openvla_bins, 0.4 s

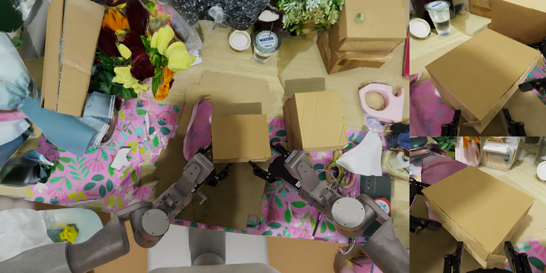R 148 50 915, -64 -47 61, 69 -70 17, 61. L 34 57 915, 60 -51 61, 73 67 -16, 61. Camera 973, 0 -24 -97

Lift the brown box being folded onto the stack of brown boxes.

128 128 128 128 128 128 215 128 128 128 128 128 128 216
